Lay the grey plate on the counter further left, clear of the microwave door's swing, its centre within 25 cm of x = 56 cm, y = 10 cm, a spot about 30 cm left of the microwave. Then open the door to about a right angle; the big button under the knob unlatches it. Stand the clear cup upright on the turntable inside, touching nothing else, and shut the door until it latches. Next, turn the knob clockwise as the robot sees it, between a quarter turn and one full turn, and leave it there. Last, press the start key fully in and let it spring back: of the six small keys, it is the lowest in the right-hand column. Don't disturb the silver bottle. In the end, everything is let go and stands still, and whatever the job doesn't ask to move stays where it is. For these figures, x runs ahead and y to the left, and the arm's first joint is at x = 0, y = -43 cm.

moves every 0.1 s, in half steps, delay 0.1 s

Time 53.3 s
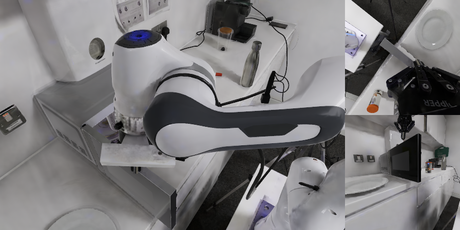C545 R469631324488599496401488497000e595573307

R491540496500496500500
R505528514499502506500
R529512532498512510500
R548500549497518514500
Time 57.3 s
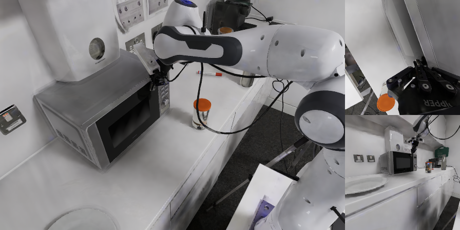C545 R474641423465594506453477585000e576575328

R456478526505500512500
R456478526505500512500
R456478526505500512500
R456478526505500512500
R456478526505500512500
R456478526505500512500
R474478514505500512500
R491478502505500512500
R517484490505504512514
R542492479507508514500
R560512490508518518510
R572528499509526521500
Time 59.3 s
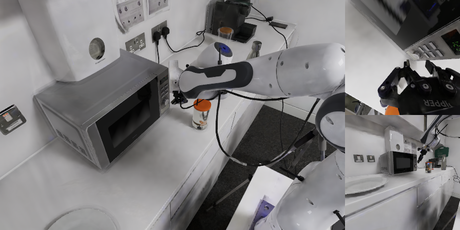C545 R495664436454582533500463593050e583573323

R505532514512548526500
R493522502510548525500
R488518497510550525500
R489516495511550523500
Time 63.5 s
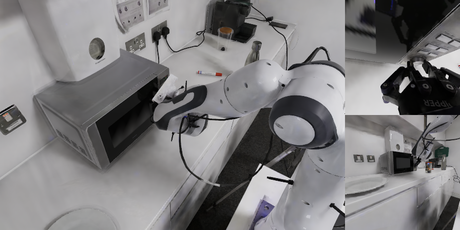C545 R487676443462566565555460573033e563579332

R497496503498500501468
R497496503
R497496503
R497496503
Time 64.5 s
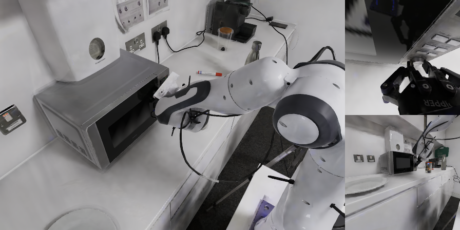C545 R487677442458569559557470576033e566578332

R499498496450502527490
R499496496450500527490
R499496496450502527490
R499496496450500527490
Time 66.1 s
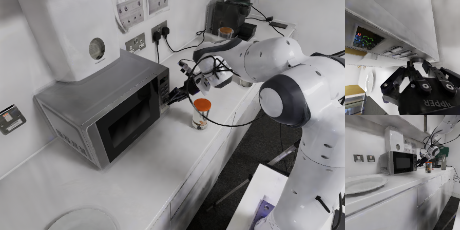C545 R486676440418555488540572556033e569582347

R499494496449500533490
R499494496449500533490
R499492496449498533490
R499492496449498533490
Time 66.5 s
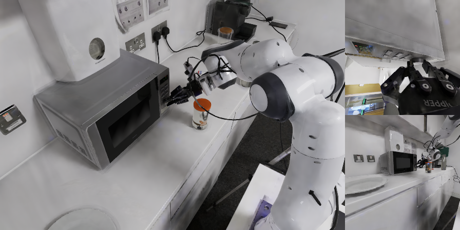C545 R486675440410537477527589538033e568587356

R499492496448498535490
R499492496448498535490
R499492496448498535490
R499492496453498532490
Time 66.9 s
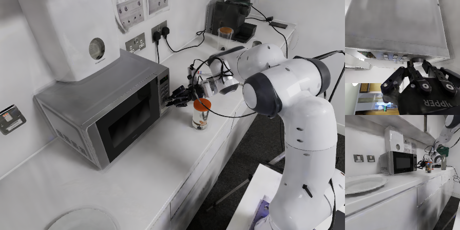C545 R486674440405515472510598516033e567593364

R501492496456496528490
R501494496468496521490
R501494496476496513490
R501494496486496507490
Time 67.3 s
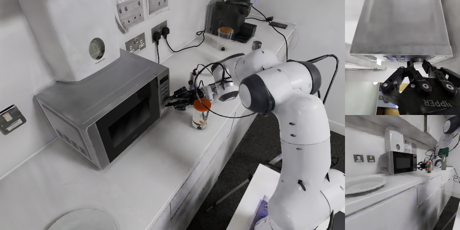C545 R486674440404497471497600499033e568599370

R501494496491496504490
R501494496491498502490
R501494496491498502490
R501494496493498502490
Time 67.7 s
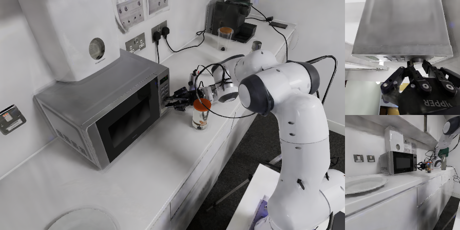C545 R486674440405494470495600496033e568600371

R501496496494498501490
R499496496
R499496496
R499496496
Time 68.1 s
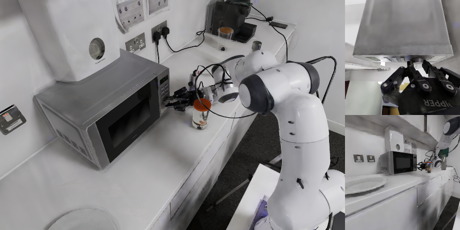C545 R486674440405493470494600494033e568600372

R499496496
R499496496
R501496496500498500514
R501496494
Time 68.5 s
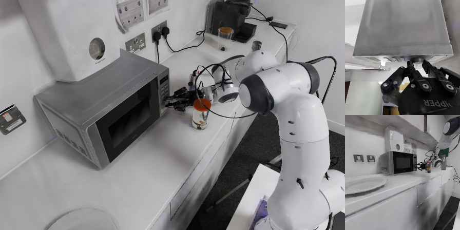C545 R486674440405493470495600493033e568600372

R506496493502498500508
R510502494
R516508494503502497504
R521508489503502497505
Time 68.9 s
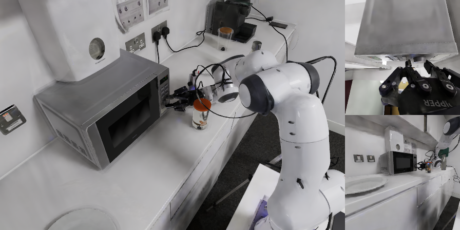C545 R486672438406491468494599491041e568600372

R530504487507504498511
R535504482513504497500
R537496484526502496500
R534490486538502495500
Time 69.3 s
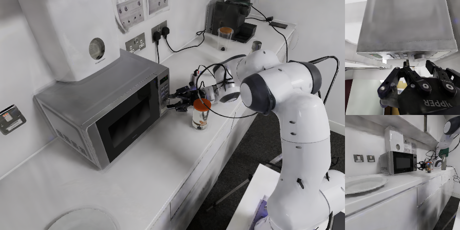C545 R488672438406491468493600493052e569599371

R531484491547502493480
R528482495553502493480
R525484500556504491464
R520488501558506490473
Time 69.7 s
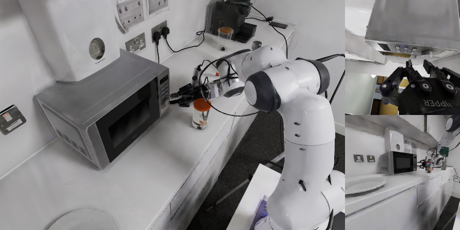C545 R492667437406497465493599511035e571595368

R514496503560506490471
R507500504560504490480
R499510506554504491488
R494516509550504490500
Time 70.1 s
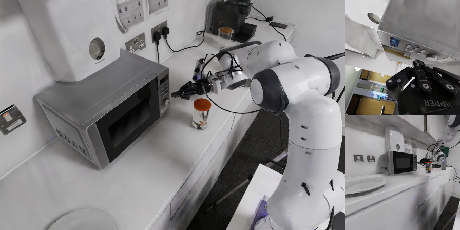C545 R493662438406507465494593536002e572591363

R491522510537504491500
R491524512527506492500
R497524512518506494500
R501524511514506493500
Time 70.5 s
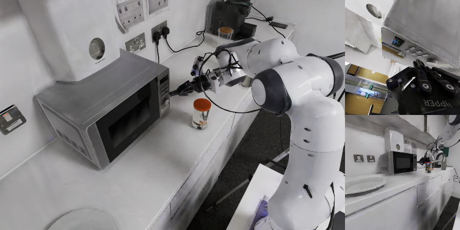C545 R491662438407513467495587548001e572589361

R506524510512506495500
R506522510512506495500
R504522509512506495500
R504522509512506495500
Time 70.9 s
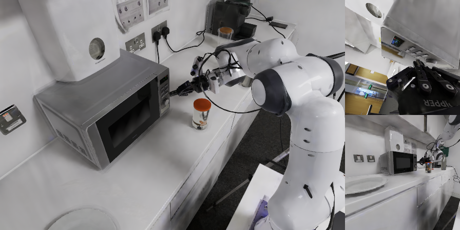C545 R491662439407514467495587549001e572589361

R503520505508504494500
R502514499505502497500
R503506497
R503502497
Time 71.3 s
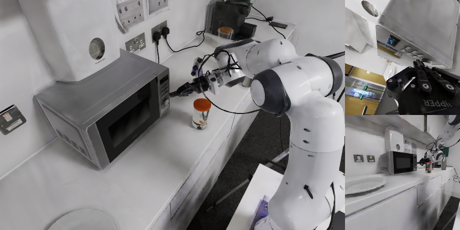C545 R491665440406517470498585553001e571589361

hold
hold
hold
hold
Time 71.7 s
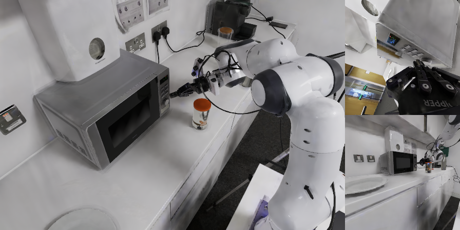C545 R492665440406517470498584553001e571589360

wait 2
R495500505
R492500508
R486500513
R483500518
R483500518
R482500524
R479500528
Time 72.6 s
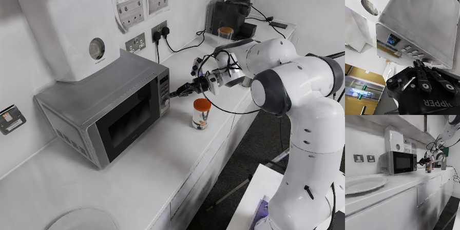C545 R491664440406518470499584554001e571589360

R479502528
R478504530
R476506531
R478506530
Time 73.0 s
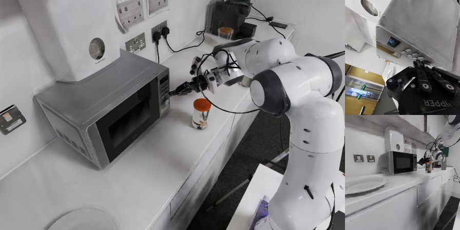C545 R490664441406519470499583555001e571589361

R481504526
R484504523
R485502521
R487502521
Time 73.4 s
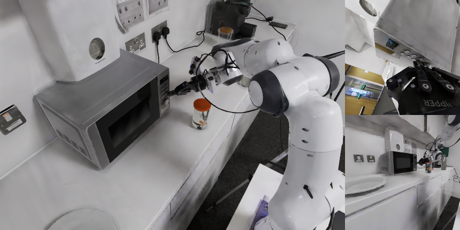C545 R489664442407519470499583555001e570590361

R487502521
R487502519
R487500518
R487500518
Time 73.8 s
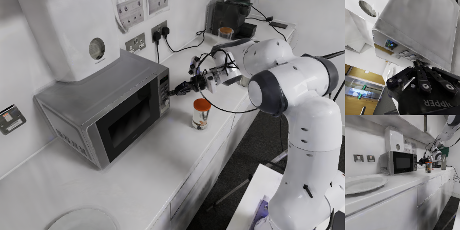C545 R489665442407519469499584554000e570590362

R487500518
R500500508
R511500497
R533492483
R553484470
R567470463500500502519
R572454458500498502519
R564448458501498504540
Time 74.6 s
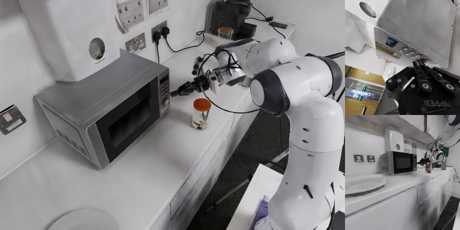C545 R493664442406519471501585553008e572589361

R553452461501498504533
R544458463499496504540
R539464466500496502540
R536468470498496501540
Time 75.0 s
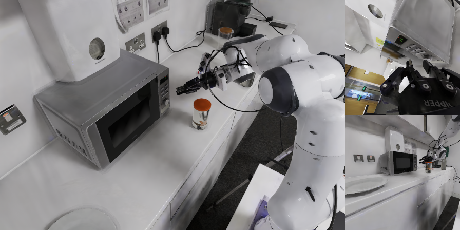C545 R499659440406519472500584554041e575586357

R534470471498496501540
R528476472498496501534
R521482472497496503525
R517488473495496503517
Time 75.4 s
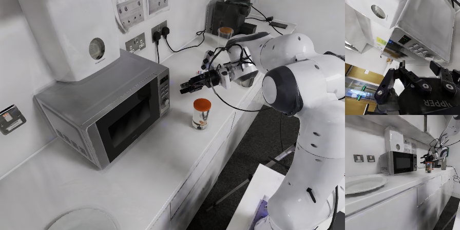C545 R502656440406519472501584555075e576585355

R516490475495496503509
R516490477496496501500
R516488477
R515490481
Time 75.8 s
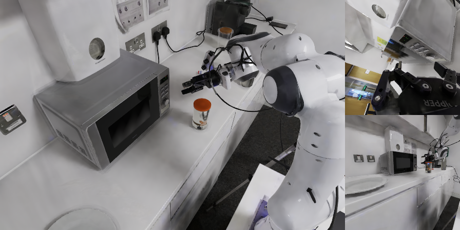C545 R503656438406519471500584554088e577584355

R510492486
R504496491
R501498496
hold
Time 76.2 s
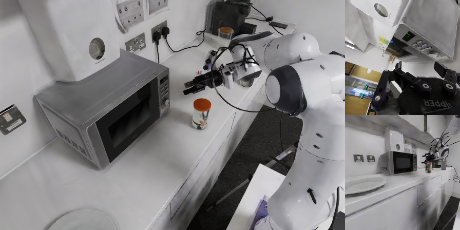C545 R504654437406518470499585553088e578583353

hold
R498502501
R498502501
R498502501
R498502501
R498502501
R498502501
R498502501
R498502501
R498502501
R498502501
R498502501
R497502503
R499502504
R499502504
R499502504
R499502504
R499502504
R499502504
R499502504
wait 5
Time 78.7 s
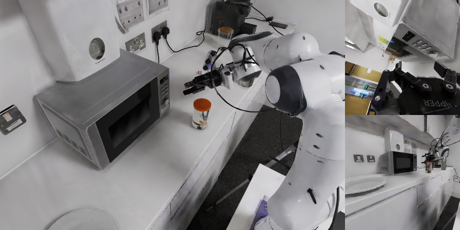C545 R504655436406518470499585553088e578583353

hold
hold
hold
hold
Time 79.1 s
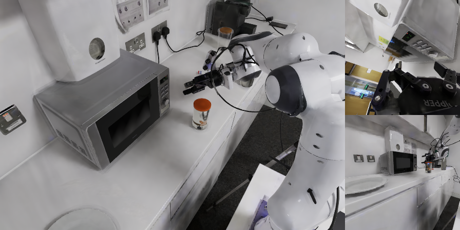C545 R504655436406518470499585553088e578583353

done
